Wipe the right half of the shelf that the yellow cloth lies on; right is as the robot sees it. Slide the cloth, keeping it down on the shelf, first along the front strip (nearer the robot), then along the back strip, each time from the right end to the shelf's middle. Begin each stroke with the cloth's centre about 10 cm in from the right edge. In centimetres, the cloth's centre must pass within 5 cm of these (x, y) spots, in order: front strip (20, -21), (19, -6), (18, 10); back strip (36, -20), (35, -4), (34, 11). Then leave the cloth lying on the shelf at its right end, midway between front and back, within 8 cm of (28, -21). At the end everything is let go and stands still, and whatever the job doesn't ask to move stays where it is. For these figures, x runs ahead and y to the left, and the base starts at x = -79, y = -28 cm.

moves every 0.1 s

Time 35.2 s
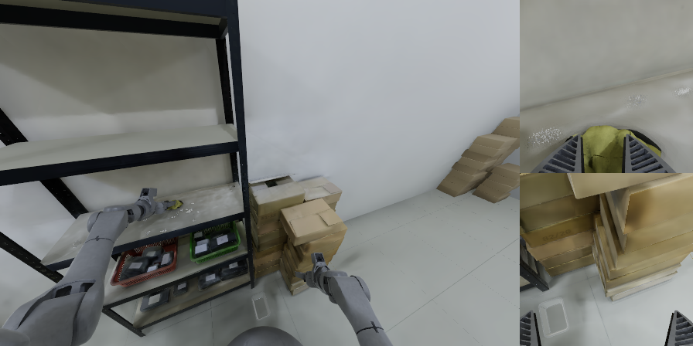C532 R565716346500587548600501499119e555608229 L372653413498557582600501502036e404587265 E500533

L514511493
L517510497
L519510498
L519510499
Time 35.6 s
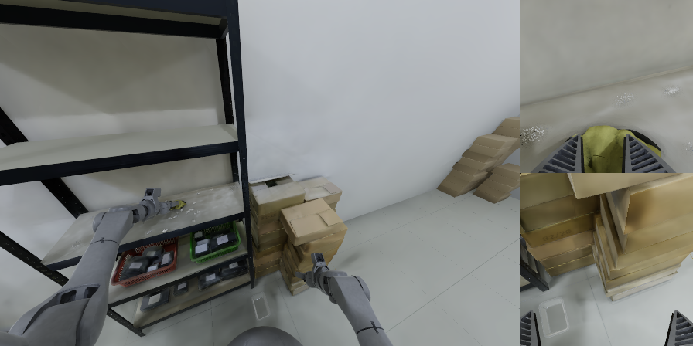C532 R565716346500587548600501499119e555608229 L377653413498557582600501502036e406589264 E500533

L519510498
L519510498
L519510498
L514510498
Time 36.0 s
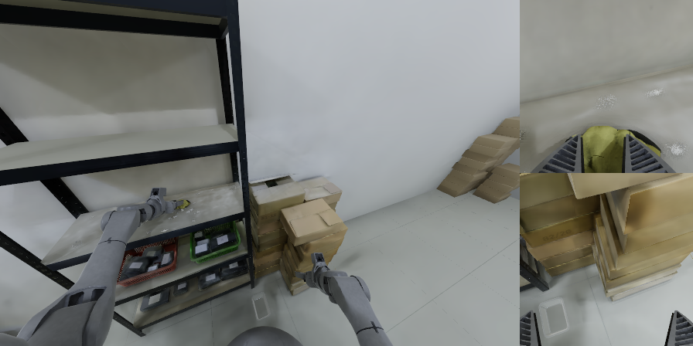C532 R565716346500587548600501499119e555608229 L383653414498557582600500502036e409591264 E500533

L514510498
L516510498
L519510498
L519510498
